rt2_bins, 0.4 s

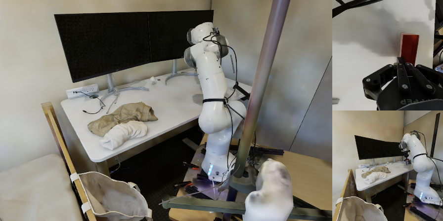R 205 -600 147, -17 10 -98, -74 64 20, 3. Camera -54 761 609, 35 -79 -51, -91 -41 0

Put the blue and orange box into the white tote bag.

0 143 154 158 112 111 116 255
